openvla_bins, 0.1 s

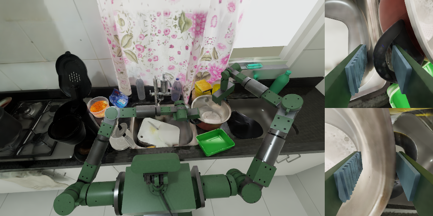R 436 -45 1043, 27 51 82, 80 -59 10, 42. L 190 81 970, 37 36 86, 93 -14 -34, 32. Camera 1122, -2 -63 -78

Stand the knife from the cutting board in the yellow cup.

126 126 124 127 127 127 124 126 126 124 126 126 126 95
